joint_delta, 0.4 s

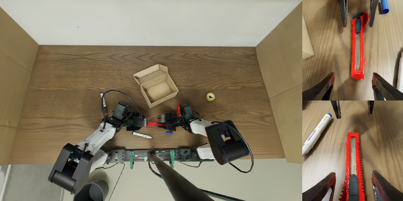R joints 18 91 18 12 -53 -59, 187 -51 33, 3 85 -52, 100 -2 3, 44. L joints -26 75 25 -11 36 59, 189 57 55, 10 -69 -72, -99 0 -14, 45. Camera 38 33 903, 32 -4 -95, -1 -100 3

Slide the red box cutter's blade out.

R487502498488500483477 L467548516527483458500
